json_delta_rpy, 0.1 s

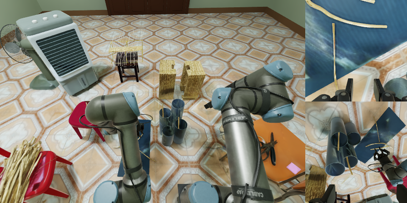R 370 -290 767, 26 38 -89, -60 78 16, 87. L 489 121 191, -8 -22 -97, 83 -55 5, 33. Camera -79 -6 1315, 65 2 -76, 1 -100 -2

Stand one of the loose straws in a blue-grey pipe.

{"right": {"grip": 1.00}, "left": {"position": {"x": -10.5, "y": 12.9, "z": -20.6}, "rotation": {"roll": 2.9, "pitch": -1.1, "yaw": -0.6}}}
